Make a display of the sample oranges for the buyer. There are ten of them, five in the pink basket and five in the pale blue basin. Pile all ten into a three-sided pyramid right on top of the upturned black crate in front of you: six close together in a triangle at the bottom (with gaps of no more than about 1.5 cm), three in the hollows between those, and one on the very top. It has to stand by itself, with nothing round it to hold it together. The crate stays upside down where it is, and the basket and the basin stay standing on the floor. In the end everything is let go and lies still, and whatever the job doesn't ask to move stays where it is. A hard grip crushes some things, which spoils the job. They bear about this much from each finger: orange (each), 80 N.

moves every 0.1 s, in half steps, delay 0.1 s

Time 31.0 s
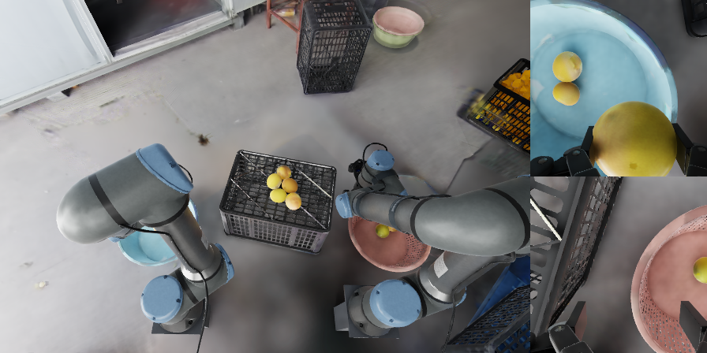C560 R594770377500600500599500516080 L405779368500600500590500457064

R646556491500560500500 L639442534500544500490
R642564493500558500500 L641454536500544500490
R638570494500556500500 L645460535502546500490
R630584495500550500500 L645464535502544500490
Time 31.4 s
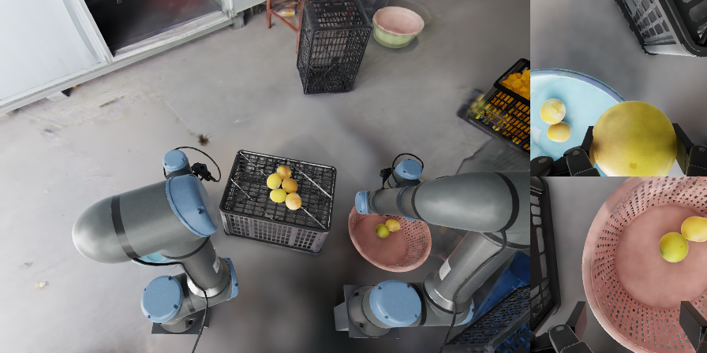C560 R624782376500600500597500474080 L434767375500600499573500431064

R624596494500548500500 L647466535500542500490
R600610494500542500500 L647468535500540500490
R580616495500536500500 L647472533500538500490
R544602497500520500500 L649476533500534500490
